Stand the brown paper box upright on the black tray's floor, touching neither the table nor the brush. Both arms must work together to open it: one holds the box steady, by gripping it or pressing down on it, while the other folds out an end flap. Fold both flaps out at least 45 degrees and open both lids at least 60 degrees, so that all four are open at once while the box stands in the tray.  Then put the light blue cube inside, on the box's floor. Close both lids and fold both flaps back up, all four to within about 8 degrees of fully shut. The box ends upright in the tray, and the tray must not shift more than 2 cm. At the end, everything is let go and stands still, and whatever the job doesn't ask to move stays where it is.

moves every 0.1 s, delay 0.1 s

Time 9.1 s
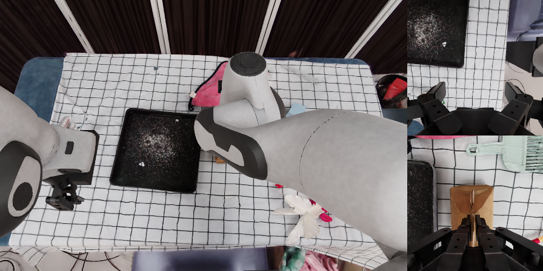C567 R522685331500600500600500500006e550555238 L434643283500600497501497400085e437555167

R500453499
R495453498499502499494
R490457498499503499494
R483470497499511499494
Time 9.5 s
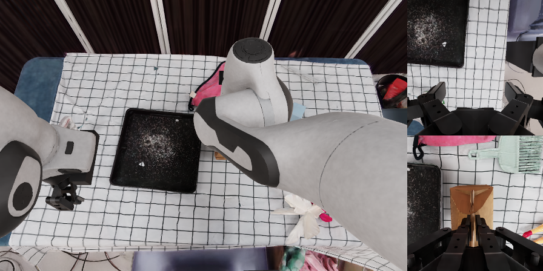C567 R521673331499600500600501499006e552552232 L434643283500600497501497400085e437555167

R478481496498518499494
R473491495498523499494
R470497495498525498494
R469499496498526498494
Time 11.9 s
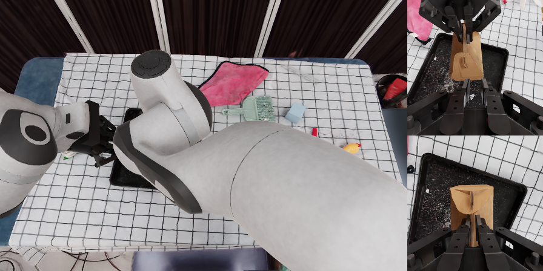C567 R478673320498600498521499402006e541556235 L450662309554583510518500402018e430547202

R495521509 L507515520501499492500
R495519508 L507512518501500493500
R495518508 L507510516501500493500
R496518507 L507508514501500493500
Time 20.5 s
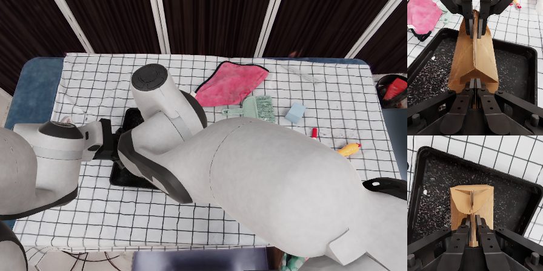C567 R476685323499600500521500402006e536560241 L455692318572567516522500402001e436556240

R502505499 L501500498
R502505499 L501500498
R501505499 L503500499
R501505499 L506500500499499499499
R502505499 L508500501
R502505499 L510501502
R502505499 L510501502
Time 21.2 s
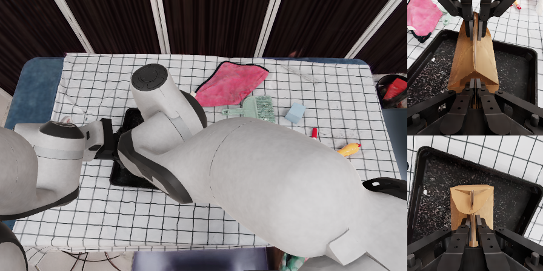C567 R476685323499600500521500402006e536560241 L456692318573567516522500402001e436556239

R501505499 L509503502
R502505499 L509505502
R502505499 L507507502
R501505499 L505507501
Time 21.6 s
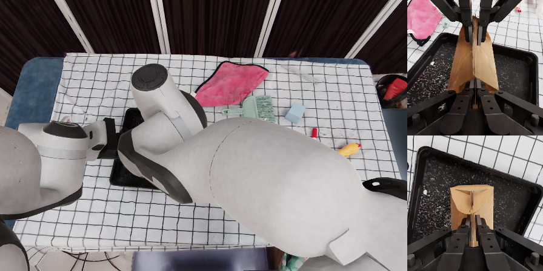C567 R476685323499600500521500402006e536560241 L458692318573566517522500402001e436556239

R501505499 L504507501
R502505499 L503507501
R502505499 L503507501
R501505499 L503507501
R501505499 L503507501
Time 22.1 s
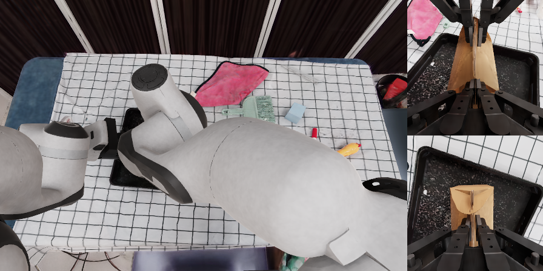C567 R476685323499600500521500402006e536560241 L459692318573566517523500403001e436556240

R502505499 L502505501
R502505499 L501504501
R501505499 L499501502
R501505499 L498500503
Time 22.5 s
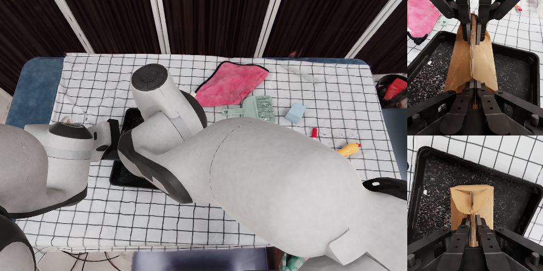C567 R476685323499600500521500402006e536560241 L460693318573567516523499403001e437557240

R502505499 L498499503
R502505499 L498498503
R501505499 L499499503
R501505499 L499499502
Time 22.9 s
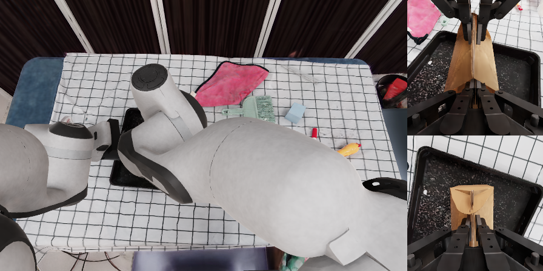C567 R476685323499600500521500402006e536560241 L459694318572567516523499403001e437557241

R502505499
R502505499
R501505499
R501505499
R502505499
R502505499
R501505499
R501502500500500500514
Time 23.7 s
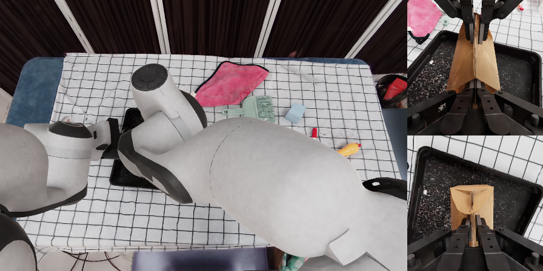C567 R476685323499600500521500402006e536560241 L459693319572567517523499403001e437557241

R500499501500500500513 L502500499
R500499501500500500513
R501498500
R510492502
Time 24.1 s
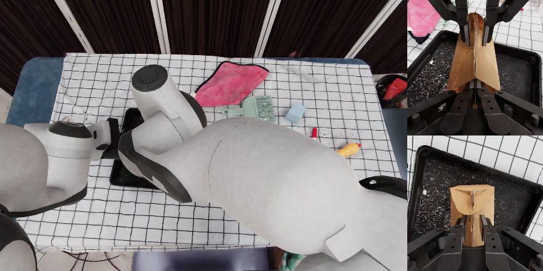C567 R476686323499600500521500402019e536560242 L459693319572567517523499403001e437557241

R519486504
R530484506
R539482506
R544487504
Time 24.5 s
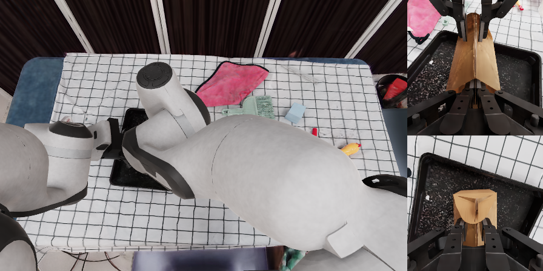C567 R480685325500600500519500402019e537560242 L459694319572567517523499403001e437557241

R546492500
R540498496
R532502494499497501500
R520498491499497501500 L500498500500500500514
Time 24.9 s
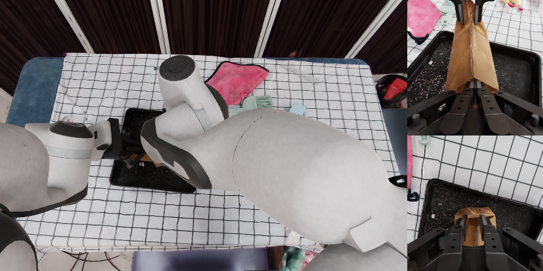C567 R491686329501600500519500402019e540559243 L460694319572567516523499403001e437557241

R510493490499498502500 L500497500
R504489491 L500495500500500500510
R501487491 L500493500
R500486491 L500492500501500500508
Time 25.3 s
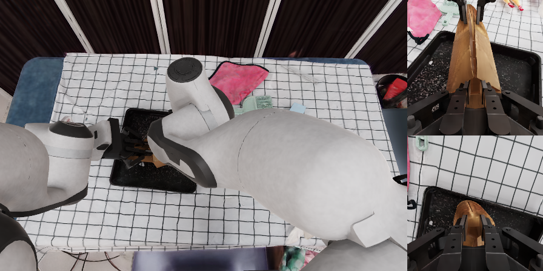C567 R493687329501600500519500402019e540559243 L460693319572567516523499403014e437557241

R500485490 L500490500501500500511
R499484490 L501488500501500500523
R498484490 L501487500501500500515
R498484489 L501488499501501501529
